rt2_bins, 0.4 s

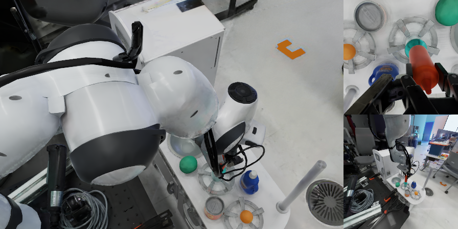R 609 -1 191, 0 0 -100, 1 100 0, 35. Camera 272 -329 1133, 23 48 -84, 90 -43 0

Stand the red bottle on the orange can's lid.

0 127 125 128 128 128 128 254
